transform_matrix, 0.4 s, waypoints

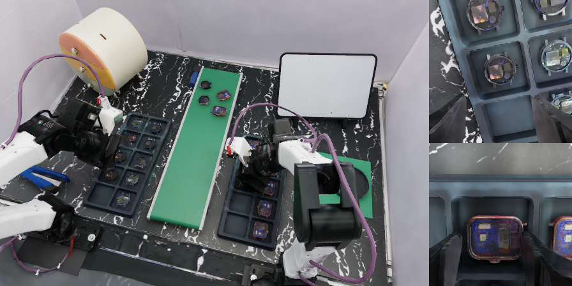R 262 -150 29, 0 64 -77, 100 -2 -1, 50. L 195 248 98, 47 -10 -88, -22 -98 -1, 54. Camera -192 -159 888, 54 13 -83, 23 -97 0
right matrix: 0.021 1.000 -0.001 0.262 0.770 -0.016 0.638 -0.150 0.637 -0.015 -0.770 0.029; gripper: 0.050
left matrix: 0.853 -0.219 0.473 0.195 -0.195 -0.976 -0.100 0.248 0.484 -0.007 -0.875 0.098; gripper: 0.054

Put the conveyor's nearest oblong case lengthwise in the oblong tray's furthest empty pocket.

right matrix: -0.001 1.000 0.025 0.277 0.758 -0.015 0.652 -0.142 0.652 0.020 -0.758 0.081; gripper: 0.049
left matrix: 0.854 -0.219 0.472 0.195 -0.195 -0.976 -0.100 0.248 0.483 -0.007 -0.876 0.098
